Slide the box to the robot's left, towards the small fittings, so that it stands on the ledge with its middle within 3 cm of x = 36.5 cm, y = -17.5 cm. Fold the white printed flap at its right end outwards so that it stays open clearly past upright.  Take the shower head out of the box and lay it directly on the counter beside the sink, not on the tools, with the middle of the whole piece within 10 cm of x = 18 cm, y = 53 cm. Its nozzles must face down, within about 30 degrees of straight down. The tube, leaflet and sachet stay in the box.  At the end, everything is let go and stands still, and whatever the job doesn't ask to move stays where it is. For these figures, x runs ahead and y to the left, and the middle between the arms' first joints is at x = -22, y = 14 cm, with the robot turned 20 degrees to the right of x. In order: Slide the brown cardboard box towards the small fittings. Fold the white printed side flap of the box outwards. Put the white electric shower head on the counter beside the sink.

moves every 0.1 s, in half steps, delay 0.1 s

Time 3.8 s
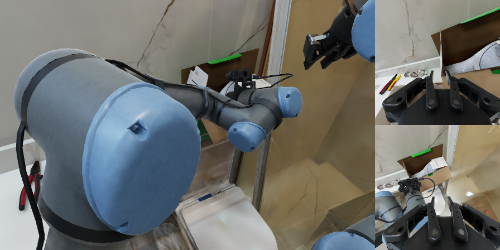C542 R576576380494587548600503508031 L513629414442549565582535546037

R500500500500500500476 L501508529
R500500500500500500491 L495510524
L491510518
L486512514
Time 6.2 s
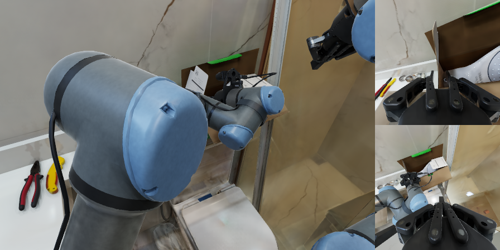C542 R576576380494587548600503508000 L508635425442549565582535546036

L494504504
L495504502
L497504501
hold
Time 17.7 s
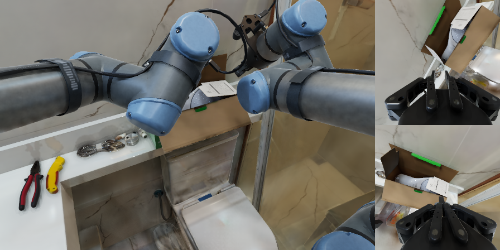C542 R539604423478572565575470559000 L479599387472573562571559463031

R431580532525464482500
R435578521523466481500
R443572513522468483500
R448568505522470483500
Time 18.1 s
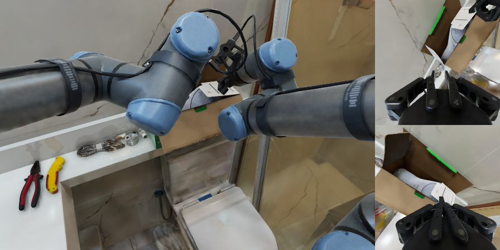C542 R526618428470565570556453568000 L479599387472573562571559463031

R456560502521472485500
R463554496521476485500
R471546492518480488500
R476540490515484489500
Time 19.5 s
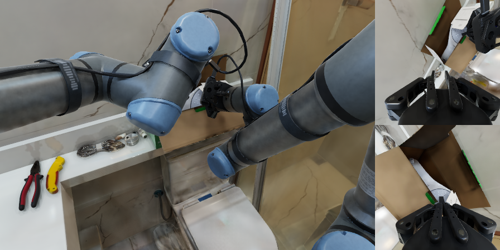C542 R515635427461554574530431566000 L479599387472573562571559463031

R506518528
R506516528
R506516528
R505516530
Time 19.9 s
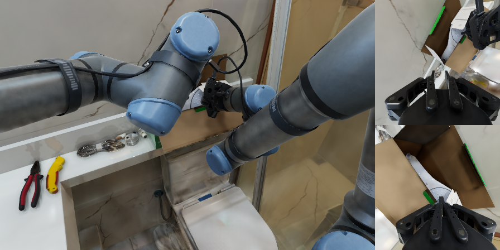C542 R516638431461554574530431566000 L479599387472573562571559463031

R506516528
R506516528
R505510519
R510500517
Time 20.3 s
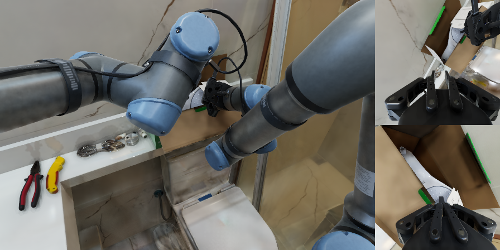C542 R517641436461554574530431566000 L479599387472573562571559463031

R518488514
R526484517
R521482513
R532472517
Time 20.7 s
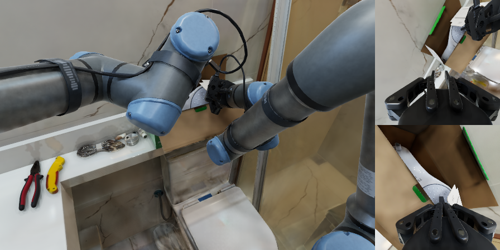C542 R520640439461555574530431566000 L479599387472573562571559463031

R545460523
R560450529
R558450528
R558450528
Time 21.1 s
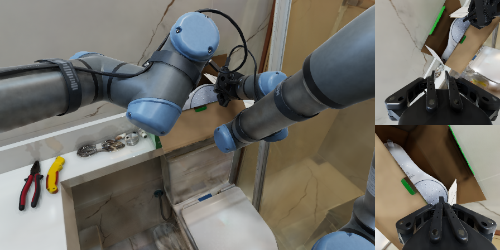C542 R528633442461555574530431566000 L479599387472573562571559463031

R559448526
R559450526
R559450526
R559450526
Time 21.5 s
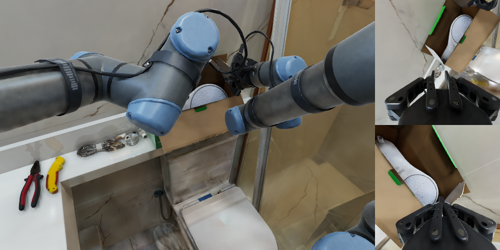C542 R538625447461555574530431566000 L479599387472573562571559463031

R560448527
R559450526
R559450526
R547472521
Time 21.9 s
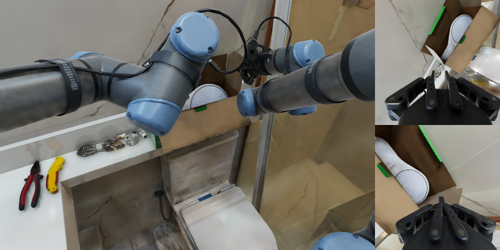C542 R549617452461555574530431566000 L479599387472573562571559463031

R538490518
R529510514
R527508513
R525510512
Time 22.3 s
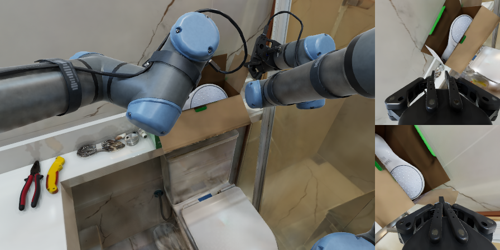C542 R556615455461554574530431566000 L479599387472573562571559463031

R523508512
R522508509
R520504508
R517504507
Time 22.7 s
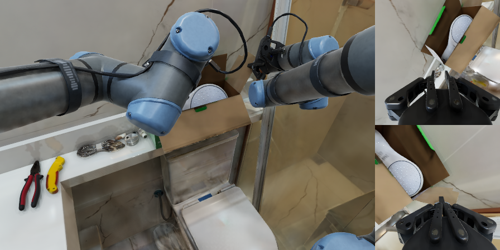C542 R560617456461554574530431566000 L479599387472573562571559463031

R516504509
R514506508
R512502507
R513488488
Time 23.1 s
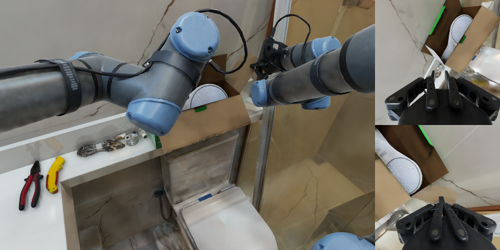C542 R562618458461554574530431566000 L479599387472573562571559463031

R516472470
R514476471
R507486488
hold
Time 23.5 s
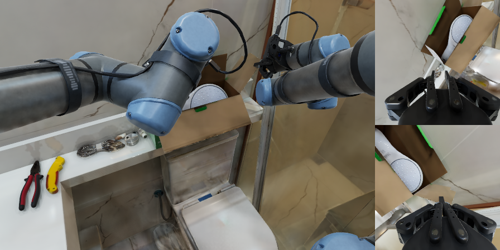C542 R564615454461554574530431566000 L479599387472573562571559463031

hold
R516470466
R531440428
R542416401
R542416403
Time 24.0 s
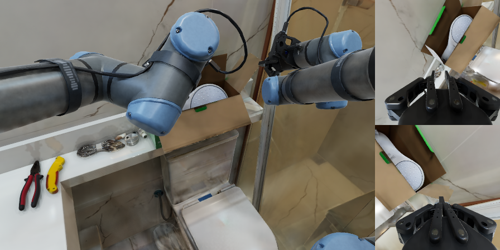C542 R568609446461554574530431566000 L479599387472573562571559463031

R542416403
R542416401
R542416401
R542418401
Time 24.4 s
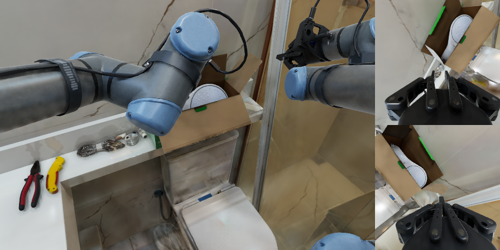C542 R575594429461554574530431566000 L479599387472573562571559463031

R526448437
R511478472
hold
hold
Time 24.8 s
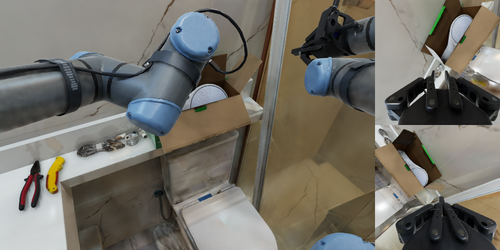C542 R580585418461554574530431566000 L479599387472573562571559463031

hold
L505506515497502501500
L519526553489512506500
L535558609478522513500
L546594657469534518500
L547626683466540519500
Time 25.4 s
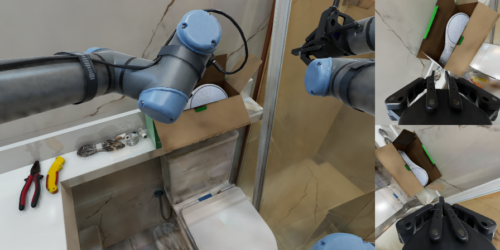C542 R580585418461554574530431566000 L483605400474577558564559451031

L539648686465542518500
L525654672468540515500
L513638639474534511500
L505596588484522507500
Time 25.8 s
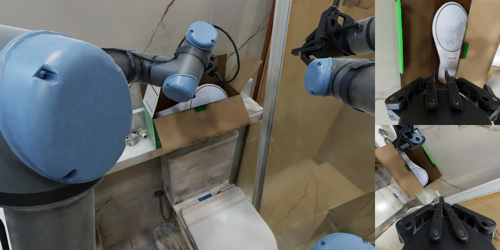C542 R580585418461554574530431566000 L490631431478586547542551425031

L501544541493510501500
L500510511
hold
hold
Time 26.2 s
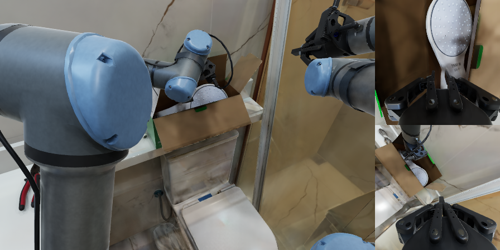C542 R580585418461554574530431566000 L491641439480588544536548420031

hold
hold
L494506509500500500470
L489512517500500500470
L486520524500500500471
